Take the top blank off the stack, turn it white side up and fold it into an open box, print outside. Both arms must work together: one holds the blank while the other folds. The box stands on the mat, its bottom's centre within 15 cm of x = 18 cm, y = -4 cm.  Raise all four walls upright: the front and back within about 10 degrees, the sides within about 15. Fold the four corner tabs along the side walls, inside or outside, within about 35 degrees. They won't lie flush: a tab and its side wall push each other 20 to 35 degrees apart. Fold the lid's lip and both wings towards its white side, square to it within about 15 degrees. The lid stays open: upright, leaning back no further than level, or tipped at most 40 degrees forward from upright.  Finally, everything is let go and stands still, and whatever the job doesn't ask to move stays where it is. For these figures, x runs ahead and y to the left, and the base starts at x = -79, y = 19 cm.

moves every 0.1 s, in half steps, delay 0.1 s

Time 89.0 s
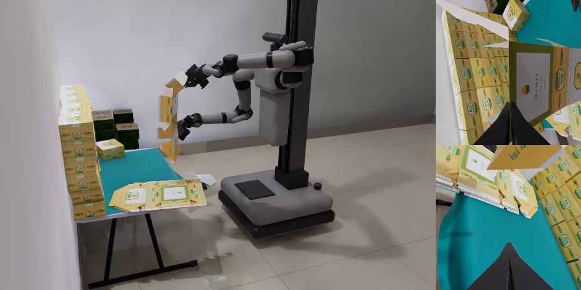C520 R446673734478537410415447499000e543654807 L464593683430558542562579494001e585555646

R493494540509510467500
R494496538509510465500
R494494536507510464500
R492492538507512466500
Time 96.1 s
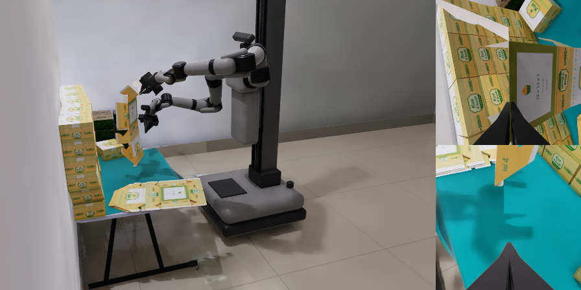C520 R406670757489557419401500513000e500647820 L409607705431559541562578494001e525564654

L452536541
L460532536e453540510
L468532537e460540510
L467534530
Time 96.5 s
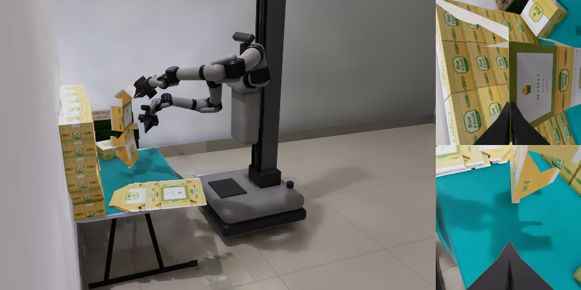C520 R406670757489557419401500513000e500647820 L402611711430558542561579494001e517570656

L466544532
L467544535
L467542535
L465542534
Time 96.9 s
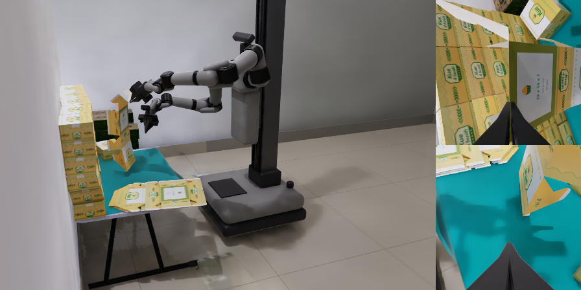C520 R406670757489557419401500513000e500647820 L396619717430559541562578493001e510575659

L484538524
L501530513
L520520499
L532516495
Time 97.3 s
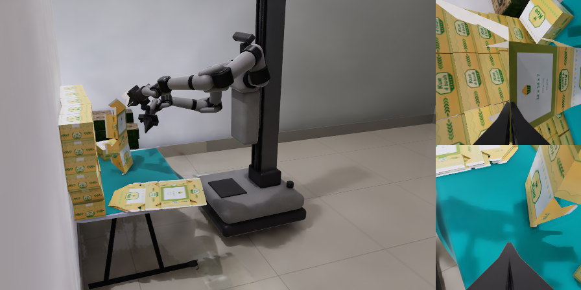C520 R406670757489557419401500513000e500647820 L395624720430558542562579494001e507578661

L534512490
L528510487
L523512490
L512506492
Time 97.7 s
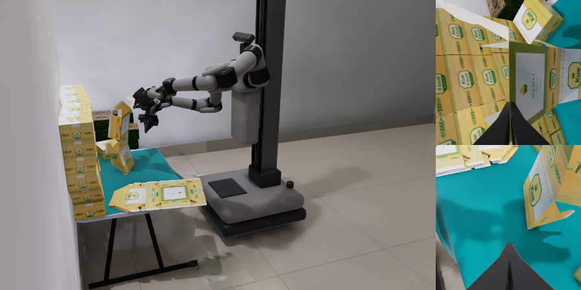C520 R406670757489557419401500513000e500647820 L401627720431558542562578493001e511578659

L511502494
L513504494
L515504495
L515504495
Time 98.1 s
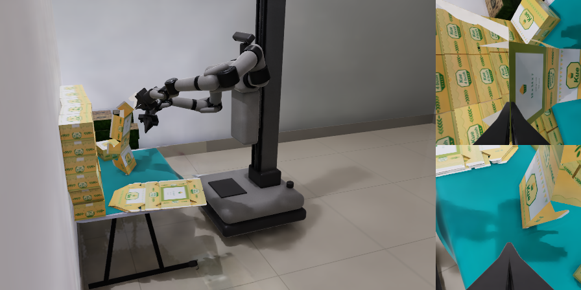C520 R406670757489557419401500513000e500647820 L403627719430558542562578493001e513577657

L516504493
L510504495
L504504495
L501504496
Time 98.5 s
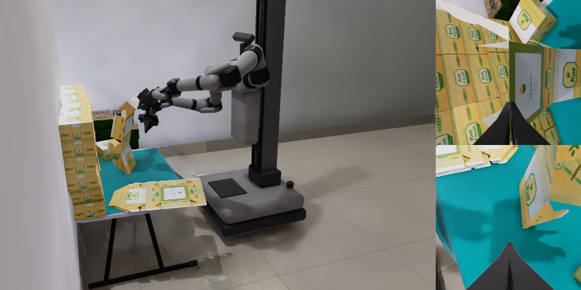C520 R406670757489557419401500513000e500647820 L405627719430558542562578493001e514576657

L501504496
L501504496
L501504498
hold
hold
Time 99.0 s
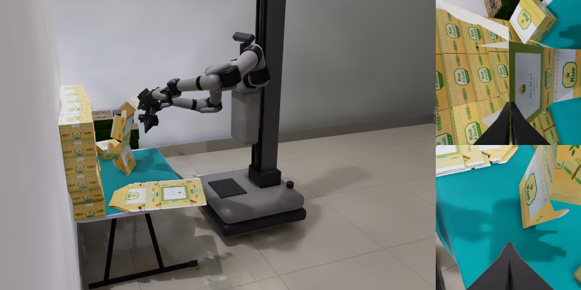C520 R406670757489557419401500513000e500647820 L405627719430558542562578494001e514576657

hold
hold
L520502497
L542504497
L552506494
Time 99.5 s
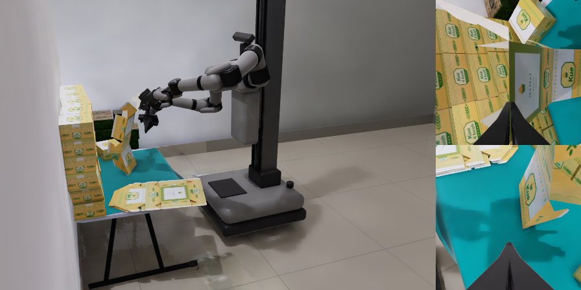C520 R406670757489557419401500513000e500647820 L410628719430558542562578494001e517575655

L549504491
L549504491
L549506491
L557512490
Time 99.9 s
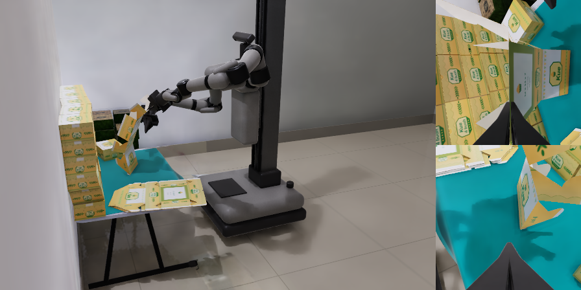C520 R406670757489557419401500513000e500647820 L422630718431558542562578494001e525572652

L564516488
L542512491
L538512489
L550516492
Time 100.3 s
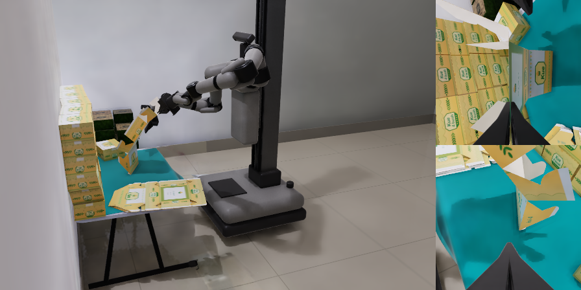C520 R406670757489557419401500513000e500647820 L432633716430558542562578495001e532570650

L554522493
L549524491
L550524492
L548528493
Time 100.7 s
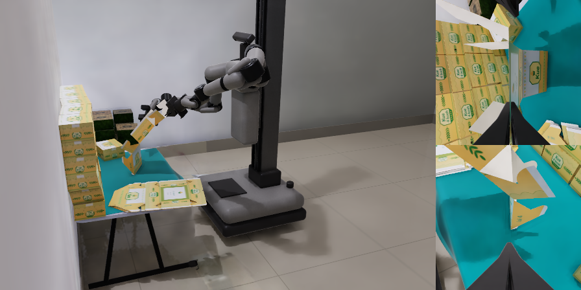C520 R406670757489557419401500513000e500647820 L443638715431559542563578494001e538569649

L546530492
L548534493
L547538495
L543540495
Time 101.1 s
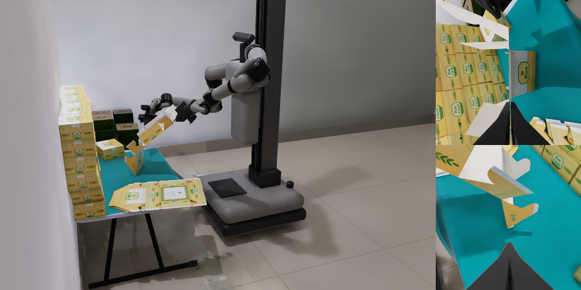C520 R406670757489557419401500513000e500647820 L453645714430558542562578494001e543570649

L545542496
L543544495
R504484489511500498500 L538546495
R509468478525498497500 L538548495
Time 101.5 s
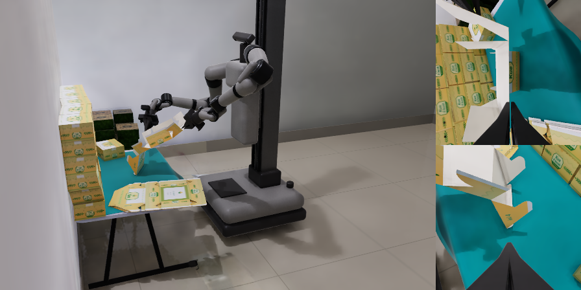C520 R408670756491561422401502514000e498645821 L461652714430557542561579494001e545572648

R506460474523496500500 L539550498
R507464471525498503500 L534554494
R522480466529500498500 L530554494e505544491
R525482463524496499500 L529556496e510546491
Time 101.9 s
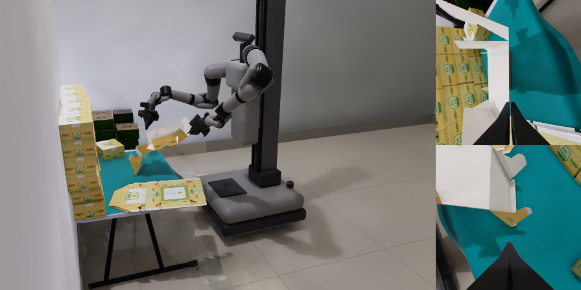C520 R412665749494574433401502511000e492640823 L468662713430558542561579494001e545577647

R519486467521498502500 L533562498
R526498461521500502500 L527562496
R531502458515498501500 L521554495
R528502461516500502500 L525558507e506554496
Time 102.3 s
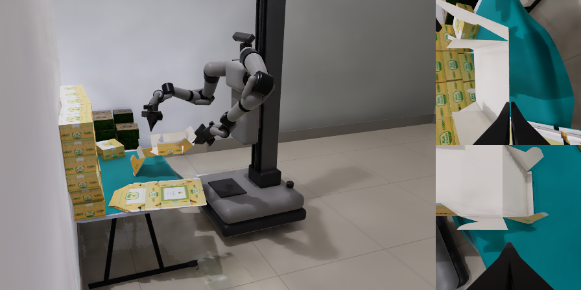C520 R418665741496582443401502510000e485635823 L473673711430558541562579494001e546586646

R529502458521502502500e457466490 L519562505e508562495
R529496458513498501500 L523556502
R518496464514500503500 L524558499
R527504457518502503500 L512550502
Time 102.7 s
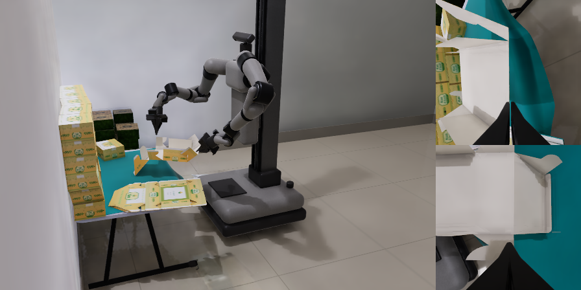C520 R426667733497589454400502510000e479630820 L477683711430559541562578495001e547594646

R530504456513498501500 L507542505e511548500
R502502462511502504500 L503520508e522534500
R490510466511504504500 L505508504
R503512458511500500500 L509506505
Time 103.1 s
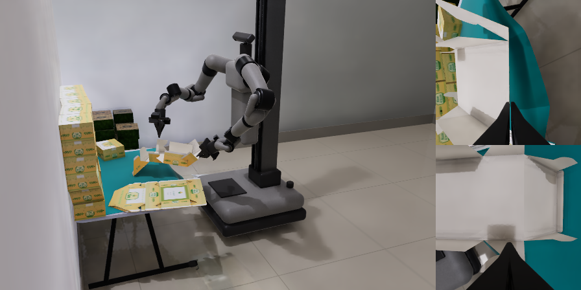C520 R429669726497592461400501509000e473627814 L477687711429558541561579494001e548599646

R497504475506500502500e476484474 L502504505
R491500479505502504500 L502502505e518514498
R490506481506502502500 L500502504e520516499
R495510481 L506506502
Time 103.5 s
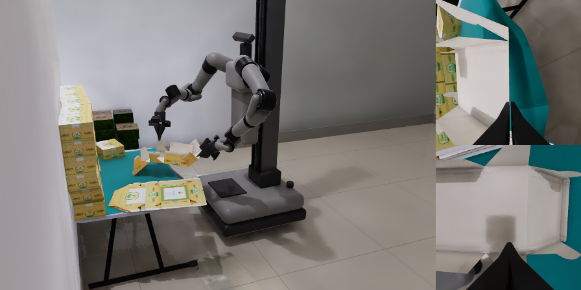C520 R429671722498594465400501510000e469625809 L476686711429557541561579494001e550599646

R496506483504500501500 L506506502
R494506487
R495506485504500501500
R495508485504502500500 Le520514499
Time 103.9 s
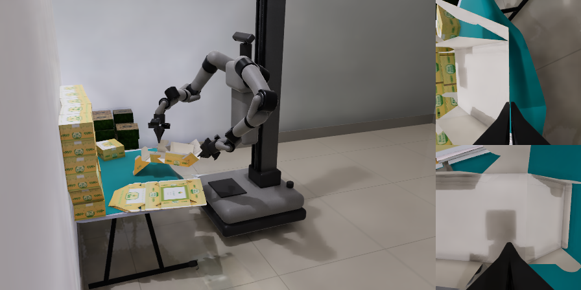C520 R429673719498595467400501509000e468625805 L477687711430558542561579494001e551600645

R494504489 Le522514500
R497500492 L506504500
R497500497 L506506500
L496500499
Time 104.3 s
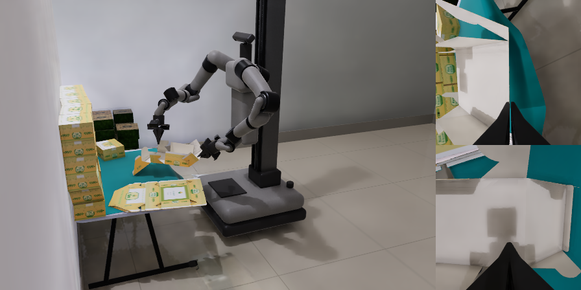C520 R428673718498595468400501510000e467625803 L478687712430558542562579494001e553601645

L496498499
hold
hold
hold
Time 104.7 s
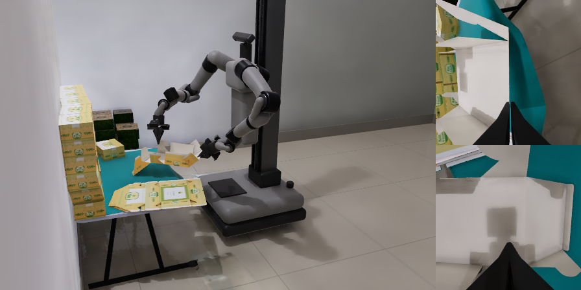C520 R428673718498595468400501510000e467625803 L478687711430558541562579494001e553601645

hold
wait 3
R493520495
R487538489
R484546485
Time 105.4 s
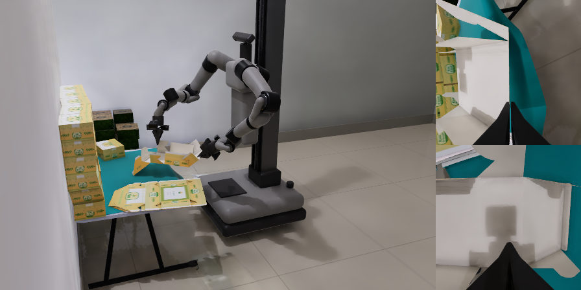C520 R426676717497595469401500511000e467626801 L478687711430558542561579494001e553601645

R490548481
R488546482
R488546482 Le515512501
R492538486 Le515512499
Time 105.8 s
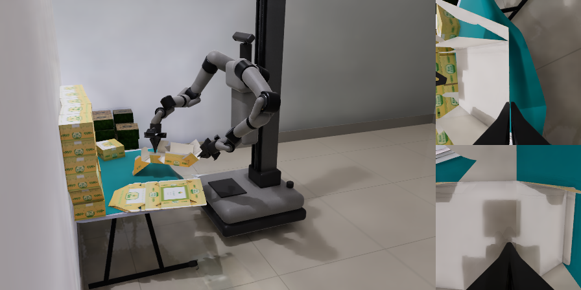C520 R423686714497595470401501511000e469630798 L477687711429557541561579494001e554602645

R497532492 L506506502
R507528494 L515506501
R514530497 L510500497
R519532495 L513502494
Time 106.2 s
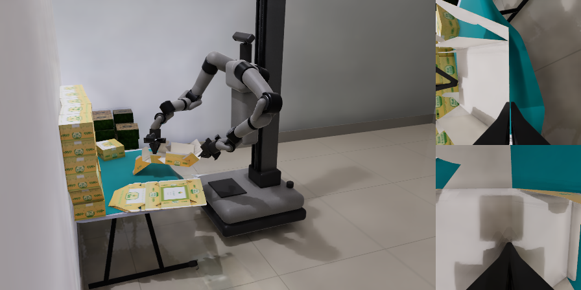C520 R424691714497595469401500511000e471633796 L479688711430558542562578494001e556602645

R519532495 L515500495
R514544497 L501498496
R510554497 L490498498
R491550501e504508491 L469498503e504524501
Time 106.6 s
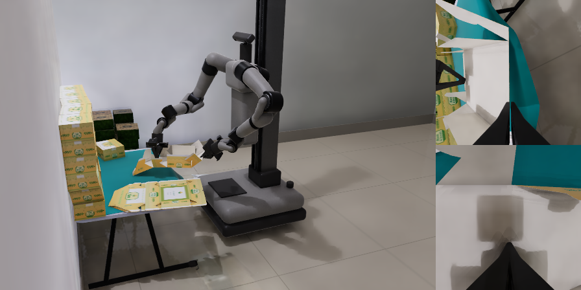C520 R426700714497595469401501511000e472635795 L480688710430559541562578494001e556602645

R477536500e494498489 L451498505e497532503
R470518499 L453498510
R474504494 L463502513
R488500493 L473498504
